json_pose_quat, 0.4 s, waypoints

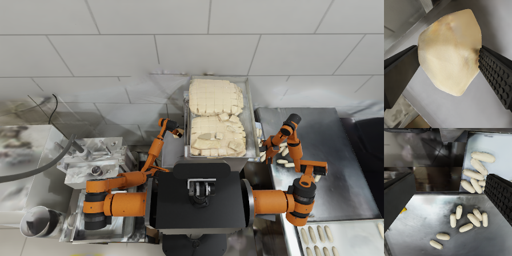R 311 -388 353, 4 2 -100, 100 1 4, 72. L 602 115 109, 28 -25 -93, -68 -73 -1, 61. Camera -148 37 1492, 50 -2 -87, -2 -100 1
{"right": {"position": [0.311, -0.388, 0.353], "rotation": [0.008, 0.705, 0.709, 0.020], "gripper": 0.072}, "left": {"position": [0.602, 0.115, 0.109], "rotation": [0.065, 0.913, -0.362, 0.178], "gripper": 0.061}}

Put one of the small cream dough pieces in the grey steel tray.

{"right": {"position": [0.310, -0.390, 0.353], "rotation": [0.009, 0.704, 0.710, 0.019]}, "left": {"position": [0.563, 0.111, 0.017], "rotation": [0.065, 0.918, -0.347, 0.179], "gripper": 0.058}}
